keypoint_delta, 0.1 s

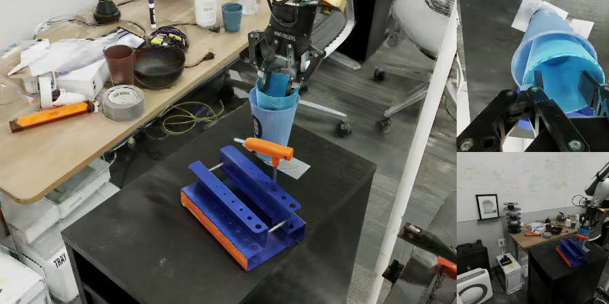R 86 583 842, -15 97 -21, 87 3 -50, 44. Camera 735, 0 65 76, 100 0 0

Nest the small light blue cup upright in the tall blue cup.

R498520504482499510520500488
